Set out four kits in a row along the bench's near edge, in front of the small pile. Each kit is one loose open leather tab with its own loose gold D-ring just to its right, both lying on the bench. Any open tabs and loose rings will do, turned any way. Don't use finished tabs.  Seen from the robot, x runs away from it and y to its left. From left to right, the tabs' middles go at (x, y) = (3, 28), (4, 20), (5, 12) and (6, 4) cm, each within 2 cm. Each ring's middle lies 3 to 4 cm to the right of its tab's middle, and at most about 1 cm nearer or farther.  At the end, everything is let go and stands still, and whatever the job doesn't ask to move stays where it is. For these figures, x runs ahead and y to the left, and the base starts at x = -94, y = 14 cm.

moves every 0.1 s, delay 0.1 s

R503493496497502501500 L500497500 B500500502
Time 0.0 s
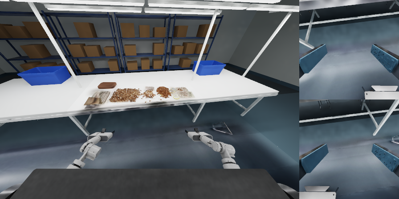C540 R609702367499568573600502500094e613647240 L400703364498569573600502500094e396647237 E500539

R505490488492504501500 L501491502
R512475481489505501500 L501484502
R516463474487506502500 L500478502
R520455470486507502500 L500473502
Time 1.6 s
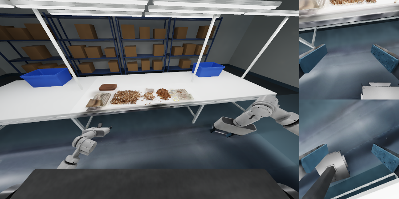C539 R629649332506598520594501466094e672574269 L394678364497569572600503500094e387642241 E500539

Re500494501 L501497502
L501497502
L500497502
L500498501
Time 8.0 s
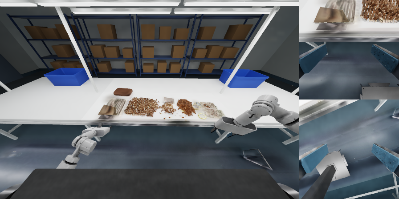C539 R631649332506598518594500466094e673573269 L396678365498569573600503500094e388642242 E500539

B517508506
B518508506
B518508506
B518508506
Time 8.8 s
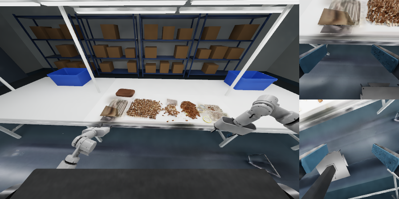C539 R630650326506598518594500465094e673573263 L396678361498569573600503500094e387643237 E500539

B518508506
B518508506
B518508506
B518508507
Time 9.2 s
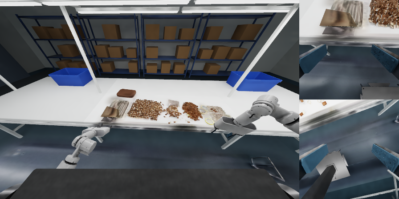C539 R628648331506598518594500465094e670572268 L393677367499569573600503499094e385641243 E500539

B518508506
B518508506
B518508506
B518508506
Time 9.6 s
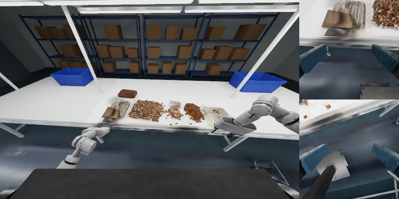C539 R629647333506598518594500466094e671570270 L394675366498569573600503500094e386640243 E500539

B517508506
B517508506
B517508506
B518508506
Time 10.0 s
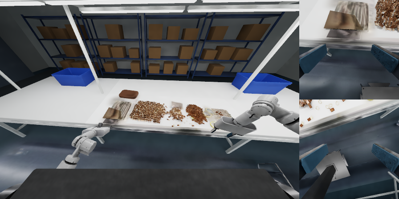C539 R630649334506598518594500466094e673572272 L395677367498569573600503501094e388642243 E500539

B518508506
B518508506
B518508506
B518508506
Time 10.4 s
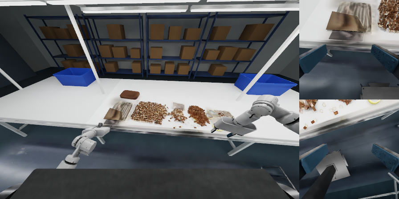C539 R629650334506598518594500466094e672573272 L394678366497569573600503501094e388643243 E500539

B518508507
B518508506
B518508506
B518508506
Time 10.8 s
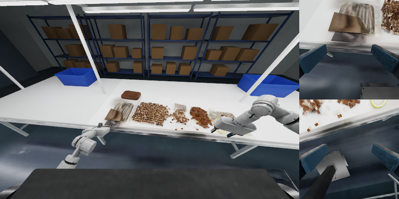C539 R630649330506598518594500465094e673573267 L396678365498569573600503500094e387642242 E500539

B518508506
B518508506
B518508506
B518508506
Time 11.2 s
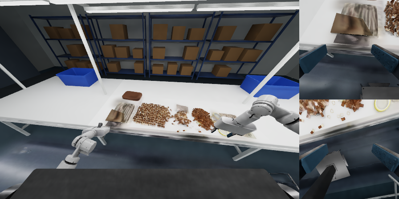C540 R626651329506598518594500465094e668575266 L391680363498569573600503500094e383645240 E500539

B518508506
B518508506
B518508506
B518508506
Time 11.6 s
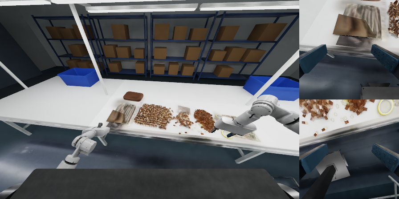C539 R628649329506598518594500466094e671572266 L393677361498569573600503501094e386642237 E500539

B518508506
B518508507
B518508506
B518508506
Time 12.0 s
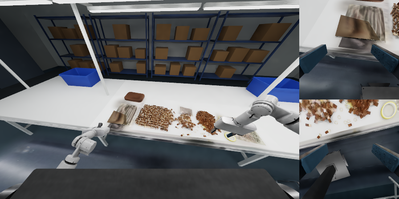C539 R630649334506598518594500466094e673573271 L395678366497569573600503501094e388643243 E500539

B518508506
B518508506
B518508506
B518508506
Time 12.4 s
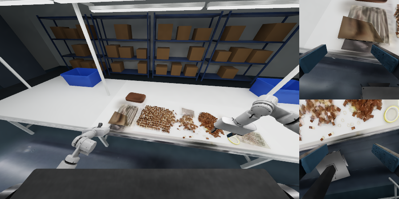C539 R631649330506598518594500465094e673573267 L396678365499569573600503500094e388643242 E500539

B518508506
B518508507
B518508507
B518508506
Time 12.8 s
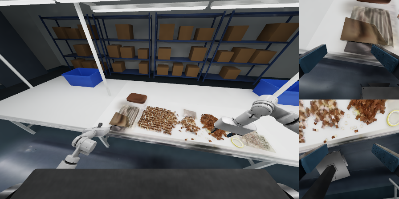C539 R631649331506598518594500465094e673573268 L396678364498569573600503500094e388642241 E500539

B518508506
B518508506
B518508506
B518508506
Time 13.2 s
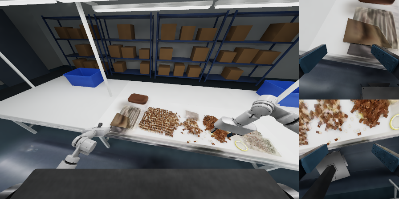C540 R629649331506598518594500465094e671573268 L394678365498569573600503500094e386642242 E500539

B518508506
B518508506
B518508506
B518508506
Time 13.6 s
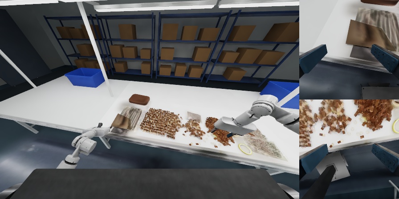C539 R629649332506598518594500465094e671573269 L394678365498569573600503500094e386643242 E500539

B518508506
B518507506
B518507506
B518507506
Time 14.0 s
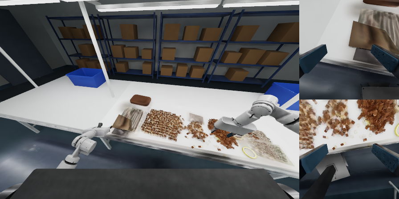C539 R634646330506598518594500466094e676570267 L398675362498569573600503501094e392640238 E500539

B518508506
B518508506
B518508506
B518508506
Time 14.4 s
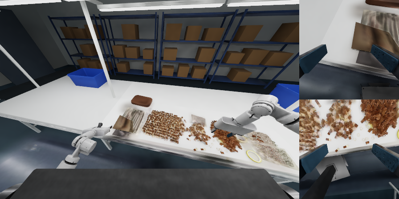C539 R626650334506598518594500466094e669573271 L391678367498569573600503500094e384643243 E500539

B513506505
B508504503
hold
hold
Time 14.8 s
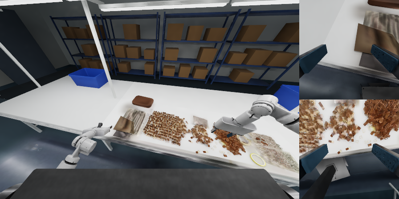C539 R631648334506598518594500466094e674572272 L396677365497569573600503501094e389642242 E500539

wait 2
B507500501
B512500500
B516500500
B519499500
B519499500
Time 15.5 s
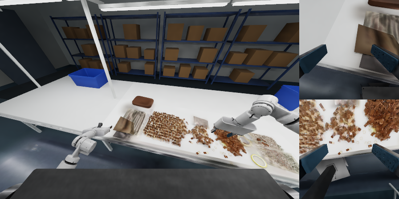C539 R628646331506598518594500465094e670570268 L394675367499569573600503499094e385639244 E500539

B519499500
B519499500
B520500500
B520500500
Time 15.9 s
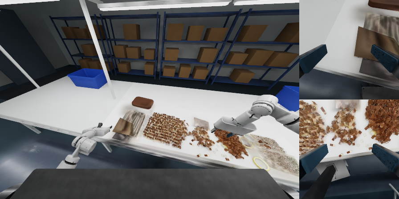C538 R635645330506598518594500466094e677569267 L400674363498569573600503500094e392638240 E500539

B520500500
B519499500
B519499501
B519499500
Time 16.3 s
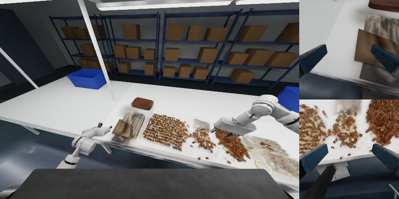C539 R631648330506598518594500465094e673571268 L396676364498569573600503500094e388641241 E500539

B519499500
B519500500
B519500500
B519500500
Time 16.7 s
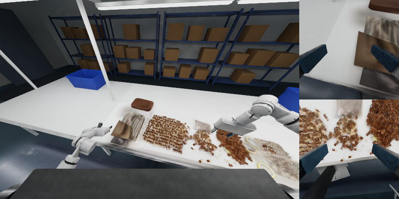C539 R632649331506598518594500466094e674573268 L397677364498569573600503500094e389642241 E500539

B520499500
B520499500
B520499500
B519499500
